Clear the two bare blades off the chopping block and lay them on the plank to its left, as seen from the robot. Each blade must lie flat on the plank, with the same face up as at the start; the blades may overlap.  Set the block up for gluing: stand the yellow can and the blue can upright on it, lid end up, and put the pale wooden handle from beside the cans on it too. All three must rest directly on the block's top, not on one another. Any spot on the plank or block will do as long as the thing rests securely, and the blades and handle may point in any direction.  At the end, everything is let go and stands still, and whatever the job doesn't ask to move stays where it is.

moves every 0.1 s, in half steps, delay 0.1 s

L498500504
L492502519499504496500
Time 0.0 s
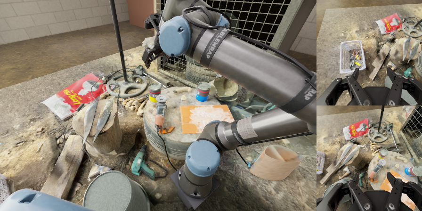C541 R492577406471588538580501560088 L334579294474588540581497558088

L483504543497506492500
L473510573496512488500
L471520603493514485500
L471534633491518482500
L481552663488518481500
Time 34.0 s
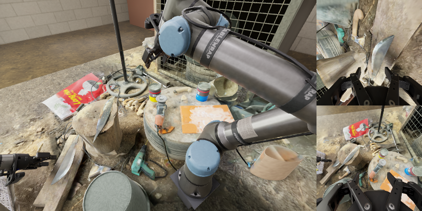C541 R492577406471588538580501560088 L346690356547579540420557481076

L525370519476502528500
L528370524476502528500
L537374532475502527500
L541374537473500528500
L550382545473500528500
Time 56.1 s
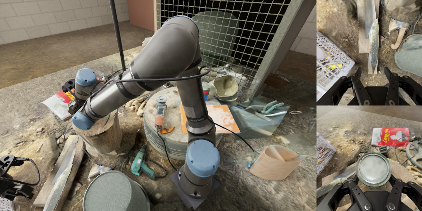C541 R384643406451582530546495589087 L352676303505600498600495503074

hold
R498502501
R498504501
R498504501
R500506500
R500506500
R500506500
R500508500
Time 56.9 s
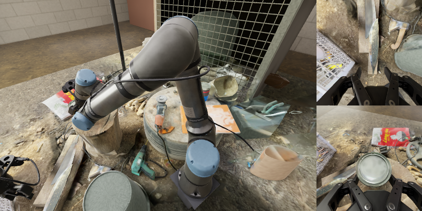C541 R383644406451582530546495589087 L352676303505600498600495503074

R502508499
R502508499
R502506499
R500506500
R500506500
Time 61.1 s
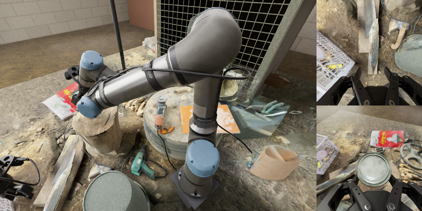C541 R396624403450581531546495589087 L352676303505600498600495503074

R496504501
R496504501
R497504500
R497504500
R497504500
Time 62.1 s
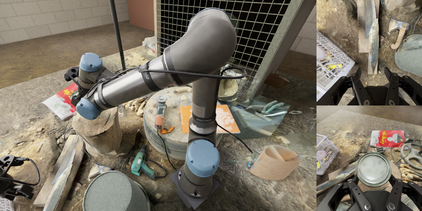C541 R395626403450581531546495589087 L352676303505600498600495503074

R497504500
R497504500
R496506501
R496504501
R496504501
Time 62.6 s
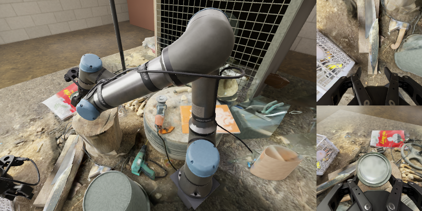C541 R394627404450581531546495589087 L352676303505600498600495503074

R496504501
R496504501
R497504500
R497502500
R497504500
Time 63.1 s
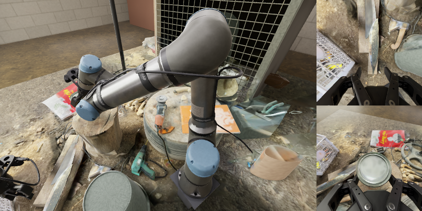C541 R394628404450581531546495589087 L352676303505600498600495503074

R496506501
R496506501
R496506501
R497504500
R497504500
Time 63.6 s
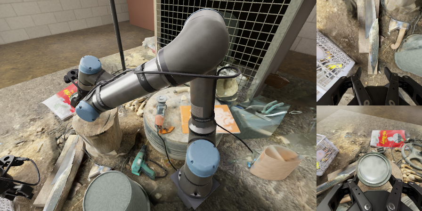C541 R393629404450581531546495589087 L352676303505600498600495503074

R497504500
R496506501
R496504501
R496504501
R496504501
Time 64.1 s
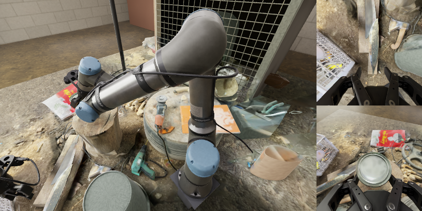C541 R393630404450581531546495589087 L352676303505600498600495503074

R496504501
R496504501
R496504501
R497504500
R497504500
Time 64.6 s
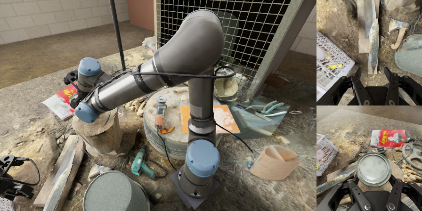C541 R392631404450581531546495589087 L352676303505600498600495503074

R497504500
R496506501
R496506501
R496504501
R496504501
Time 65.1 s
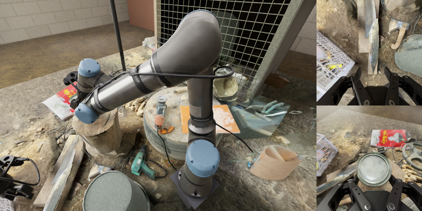C541 R391632404450581531546495589087 L352676303505600498600495503074

R496504501
R497504500
R497502500
R497504500
R496506501
R496504501
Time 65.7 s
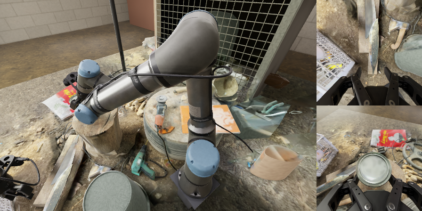C541 R390633405450581531546495589087 L352676303505600498600495503074

R496504501
R496504501
R496504501
R496504501
R496504501
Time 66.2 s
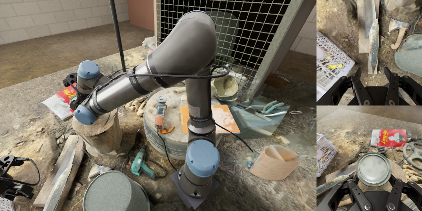C541 R390634405450581531546495589087 L352676303505600498600495503074

R496504501
R497504500
R497504500
R497504500
R496506501
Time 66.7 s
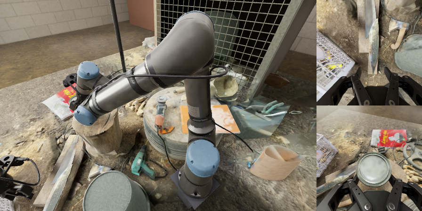C541 R389635405450581531546495589087 L352676303505600498600495503074

R496506501
R496504501
R498504501
R498504501
R496504501
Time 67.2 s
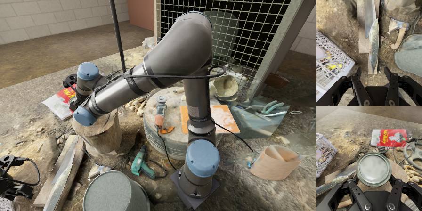C541 R388636405450581531546495589087 L352676303505600498600495503074

R496504501
R496504501
R496504501
R496504501
R496504501
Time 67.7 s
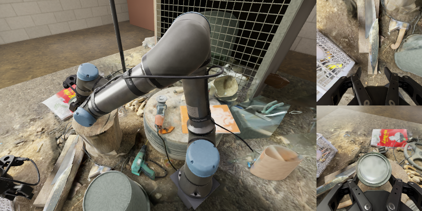C541 R388637405450581531546495589087 L352676303505600498600495503074

R497504500
R497504500
R496504501
R496506501
R496506501
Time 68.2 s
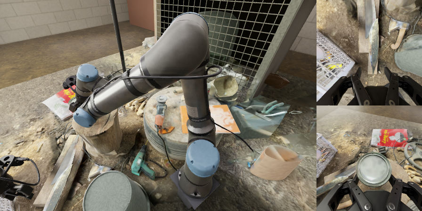C541 R387638405450581531546495589087 L352676303505600498600495503074

R498504501
R497504500
R497504500
R496504501
R496504501
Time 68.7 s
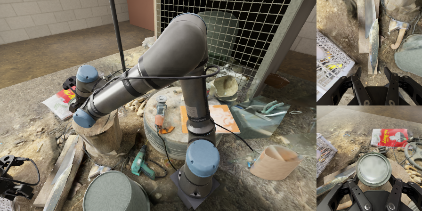C541 R386639405450581531546495589087 L352676303505600498600495503074

R496504501
R496506501
R496504501
R496504501
R497504502
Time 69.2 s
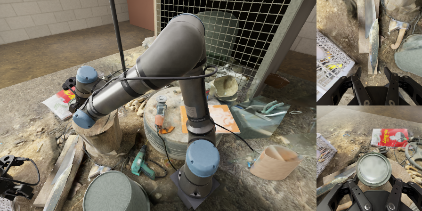C541 R386640406450581531546495589087 L352676303505600498600495503074

R498504501
R496504501
R497504500
R496506501
R497504500
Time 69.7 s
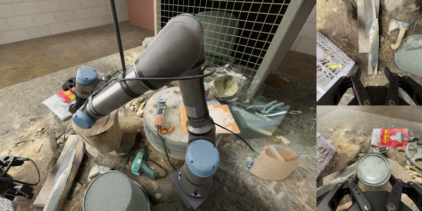C541 R385641406450581531546495589087 L352676303505600498600495503074

R496506501
R496504501
R496504501
R497504500
R497504500
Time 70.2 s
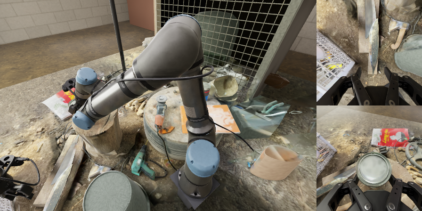C541 R384642406450581531546495589087 L352676303505600498600495503074

R496504501
R496504501
R496504501
R496504501
R496504501
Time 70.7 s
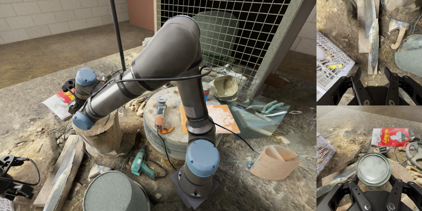C541 R384643406450581531546495589087 L352676303505600498600495503074

R496504501
R497504500
R497504500
R497504500
R500506500
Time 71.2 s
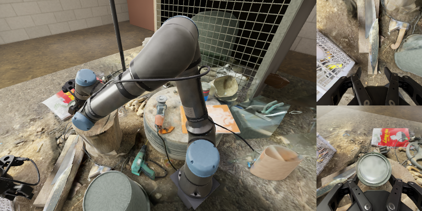C541 R383644406450581531546495589087 L352676303505600498600495503074

R500506500
R500504500
R500506500
R500506500
R500504500
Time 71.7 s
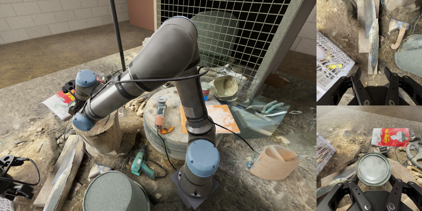C541 R383645406450581531546495589087 L352676303505600498600495503074

R502506499
R502506499
R502506499
R500504500
R500506500
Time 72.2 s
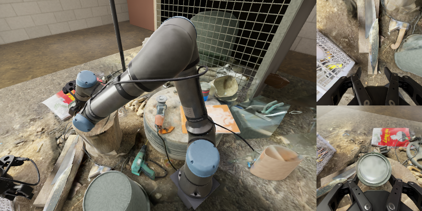C541 R383645406450581531546495589087 L352676303505600498600495503074

R500506500
R502506499
R502506499
R502504499
R500506500
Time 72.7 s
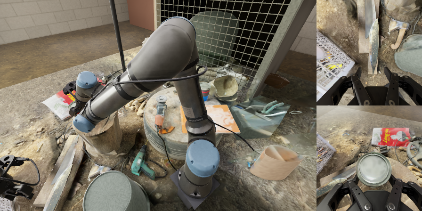C541 R383646406450581531546495589087 L352676303505600498600495503074

R500506500
R500506500
R500500500
hold
hold
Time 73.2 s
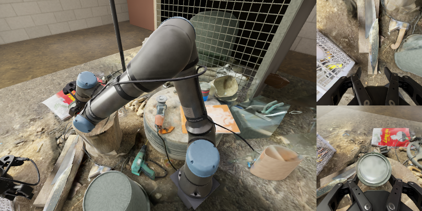C541 R383646406450581531546495589087 L352676303505600498600495503074

hold
R500500500500500500514
hold
hold
hold
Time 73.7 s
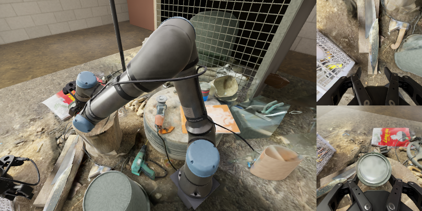C541 R383646406450581531546495589087 L352676303505600498600495503074

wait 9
R502502499
hold
R503504498
R503504498
R505506496
R505506496
R505506496
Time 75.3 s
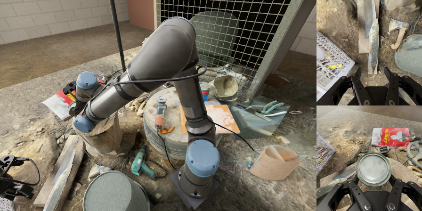C541 R383646406450581531546495589087 L352676303505600498600495503074

R505508496
R505510496
R506510495
R506510495
R508512494
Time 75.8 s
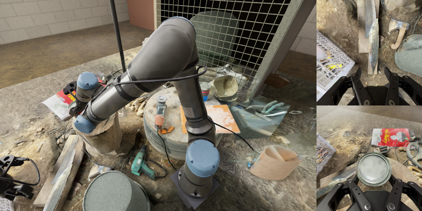C541 R383646406449580531546495589087 L352676303505600498600495503074

R506514495
R509514496
R503508498
R503506498
hold
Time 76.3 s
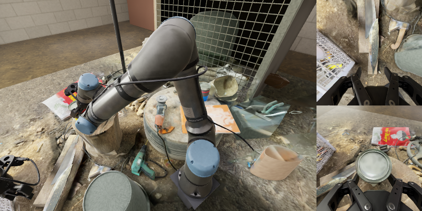C541 R384648406450581531546495589088 L352676303505600498600495503074

R502504499
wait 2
R511486491
R523470485
R537430476
R542402476
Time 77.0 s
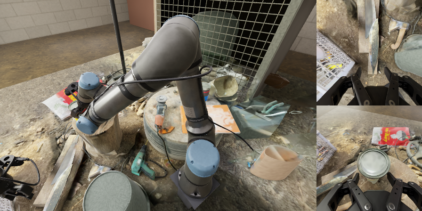C541 R388644403450581531546495589088 L352676303505600498600495503074

R550382489
R556382507
R538424514
R516464508
hold
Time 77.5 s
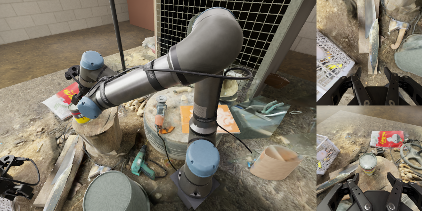C541 R397624403450581531546495589088 L352676303505600498600495503074

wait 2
R507500512501502502500
R528504544501510502500
R562514591500520503500
R603520638500532503500
R643528670501542504500
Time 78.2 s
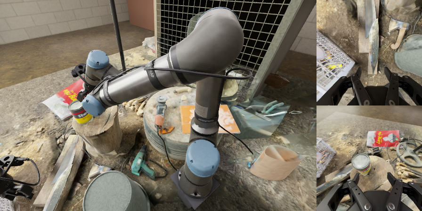C541 R406625416452580536555496583088 L352676303505600498600495503074

R684532691504550505500
R725536698505556506500
R659524628502538503500
R681524618502540503500
R722526619504548505500
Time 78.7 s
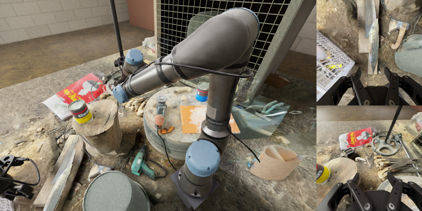C541 R443631451464578552579496561088 L352676303505600498600495503074

R703524607504544505500
R714524585504544505500
R746526571504548502500
R726524561504544502500
R721522535504542502500
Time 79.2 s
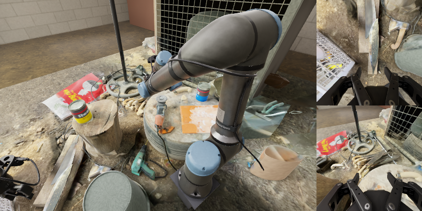C541 R500637473486575565597497525088 L352676303505600498600495503074

R737522517505546504500
R715520514504540502500
R695516494504538502500
R695516479504538502500
R752522461504548502500
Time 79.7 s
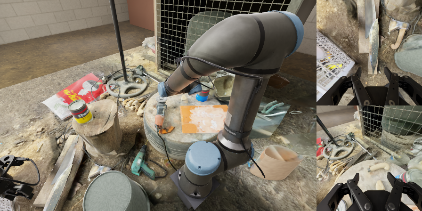C541 R545641474505572569600499494088 L352676303505600498600495503074

R702518454506540501500
R648512457503530500500
R588508470503518500500
R539502485500508500500
R509500496
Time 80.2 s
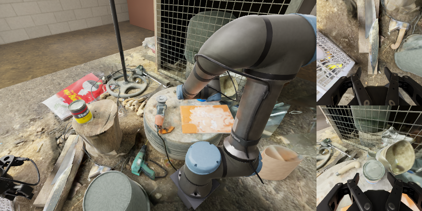C541 R576644467518571568597500474088 L352676303505600498600495503074

hold
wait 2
R501512502
R500524503
R501534504
R502534503
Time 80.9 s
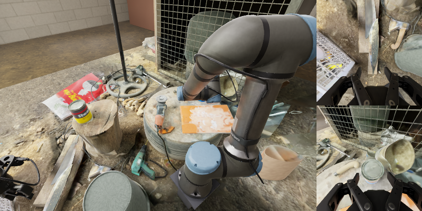C541 R576647467519571568596500473088 L352676303505600498600495503074

R502534503
R501532502
R500532503
R500534503
R501536504
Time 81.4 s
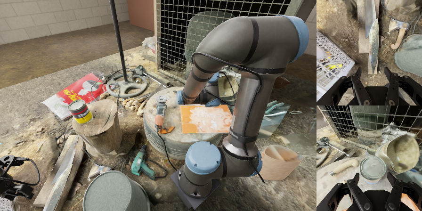C541 R576654468519571568596500473088 L352676303505600498600495503074

R502536503
R502534503
R501532502
R504520512
R507508522
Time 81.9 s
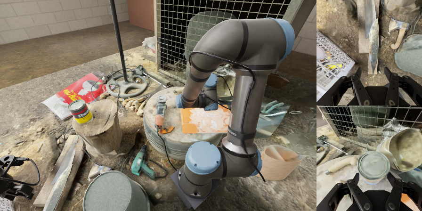C541 R577661468519571568596500473088 L352676303505600498600495503074

R508498527
R504500515500500500460
R502502506500500500460
R501502502500500500460
R500502500500500500460
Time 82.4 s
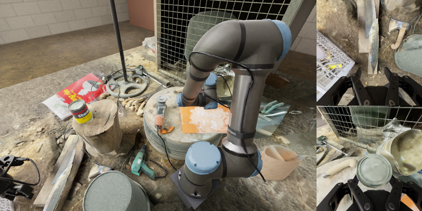C541 R578661472519571568596500473087 L352676303505600498600495503074

R500502500500500500460
hold
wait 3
R502496499
R500488500
R500464500
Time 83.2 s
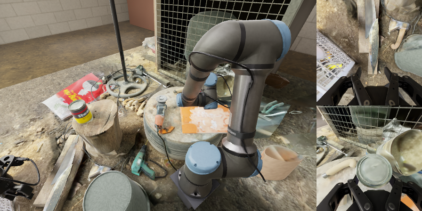C541 R578660472519571568596500473087 L352676303505600498600495503074

R500440500
R480406493
R458390484
R425392472502488499490
R411412463502476499490
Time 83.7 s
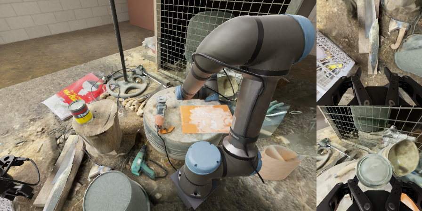C541 R572642469518571568597500474087 L352676303505600498600495503074

R399424457500472497490
R397424458502476499490
R396424456502480499490
R396424456502480499490
R434450473502486499490
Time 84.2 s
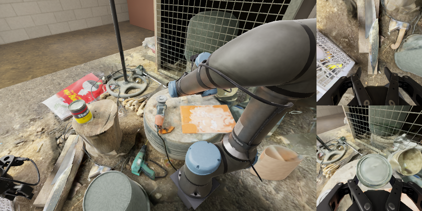C541 R548626459506571570600498494087 L352676303505600498600495503074

R471476489500494500490
hold
R500496500
R501494502
R501494502
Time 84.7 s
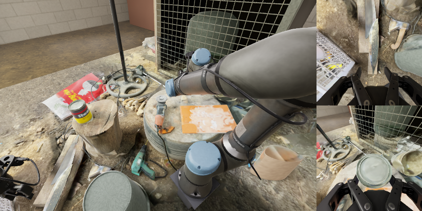C541 R545623458504571570600498496087 L352676303505600498600495503074

R501496502
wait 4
R490500503
R464504505500496500490
R422512510499490498490
R379520510497484500490
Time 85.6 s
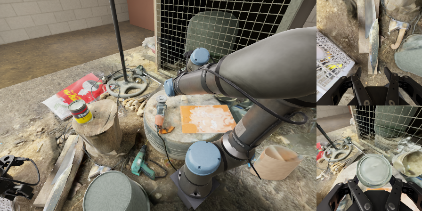C541 R539623459502571571600498499087 L352676303505600498600495503074

R339526507496480498490
R309530498496476498490
R283534483496472498490
R264536462496470498490
R253536440498468497490
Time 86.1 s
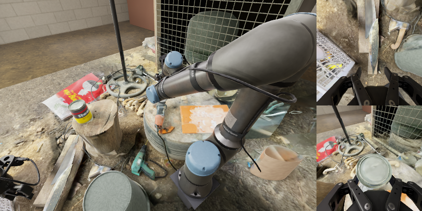C541 R496630457489573568598498518087 L352676303505600498600495503074

R249538415499466496490
R253538392499466496490
R263536372500466497490
R282534357500468497490
R306534349503470498490
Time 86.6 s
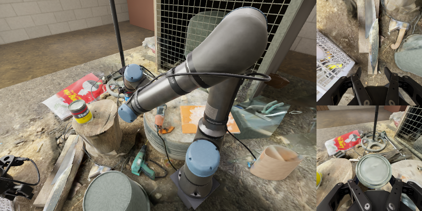C541 R442637432474573563590495543087 L352676303505600498600495503074

R332528349503472498490
R362526356503476498490
R392520376502480499490
R423518403502486499490
R457512440502490499490
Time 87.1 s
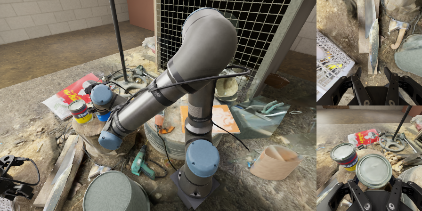C541 R412642402463572559581494558086 L352676303505600498600495503074

R482506473
R498502494
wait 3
R500504500
R500506500
R500506500
